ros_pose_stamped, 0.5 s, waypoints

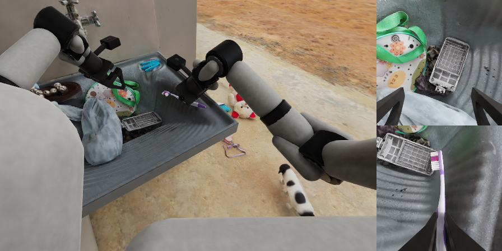R 569 78 32, 43 44 -79, 75 -66 5, 9. L 602 306 73, 39 -28 -88, -56 -83 1, 76. Base. Camera 65 59 420, 69 0 -72, -1 -100 -1
right_pose: {position: {x: 0.5694, y: 0.0784, z: 0.0318}, orientation: {x: -0.859, y: -0.397, z: -0.304, w: 0.114}}
right_gripper: {position: 0.0088}
left_pose: {position: {x: 0.6016, y: 0.3057, z: 0.0729}, orientation: {x: 0.926, y: -0.284, z: 0.237, w: 0.079}}
left_gripper: {position: 0.0759}
base: {forward: 0.0000, left: 0.0000, turn_left: 0.000}

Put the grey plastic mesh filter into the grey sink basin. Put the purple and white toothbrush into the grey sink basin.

right_pose: {position: {x: 0.5542, y: 0.1128, z: 0.0012}, orientation: {x: -0.846, y: -0.472, z: -0.220, w: 0.115}}
right_gripper: {position: 0.0000}
left_pose: {position: {x: 0.6043, y: 0.3335, z: 0.1340}, orientation: {x: 0.917, y: -0.231, z: 0.324, w: 0.022}}
left_gripper: {position: 0.0540}
base: {forward: 0.0000, left: 0.0000, turn_left: 0.001}
